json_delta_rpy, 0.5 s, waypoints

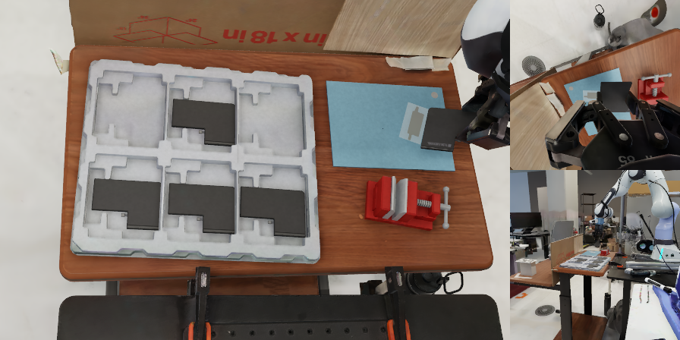R 531 -261 98, 4 6 -100, -93 36 -1, 44. Camera 148 200 851, 38 -19 -91, -9 -98 16

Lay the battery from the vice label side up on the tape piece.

{"arm": {"position": {"x": 32.6, "y": -22.7, "z": -51.9}, "rotation": {"roll": 21.0, "pitch": -7.7, "yaw": -2.3}, "grip": 0.04}}
